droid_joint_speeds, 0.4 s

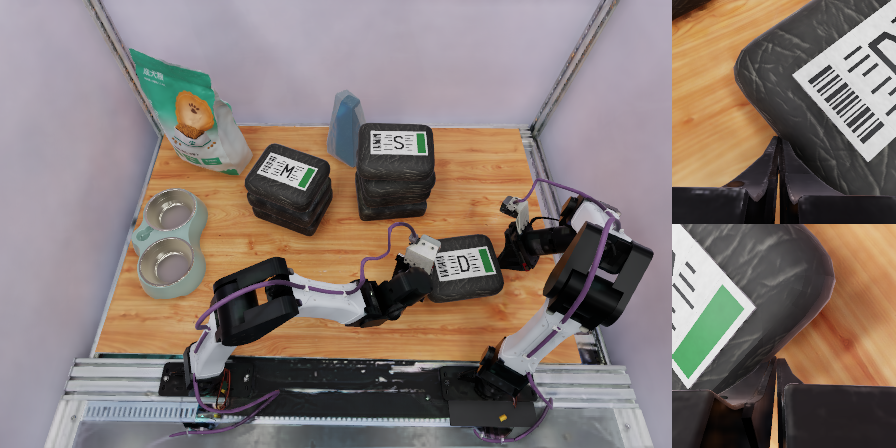R joints -31 103 67 -67 -43 -80, 267 -362 60, 21 67 -71, 74 -59 -34, 0. L joints -73 118 69 19 -34 -23, 240 -172 63, 75 -51 -42, -53 -84 7, 0. Camera -156 6 947, 51 2 -86, 2 -100 -1

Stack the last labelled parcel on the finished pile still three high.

[0.23, -0.36, -0.26, 0.11, -0.11, 0.32, 1.00, 0.01, -0.44, -0.37, 0.00, 0.09, -0.01, 1.00]
